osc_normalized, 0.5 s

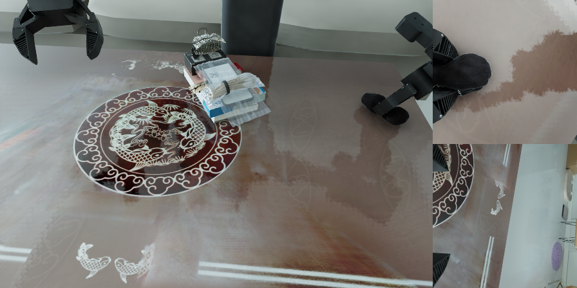R 472 -337 191, 78 23 -58, 28 -96 0, 94. L 311 341 24, -28 -25 -93, -66 75 0, 39. Camera 893 -14 493, -66 -7 -75, -11 99 1

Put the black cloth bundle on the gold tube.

[0.000, 0.000, 0.000, 0.000, 0.000, 0.000, -1.00, -0.006, -0.056, 0.266, -0.002, -0.002, 0.006, 0.33]
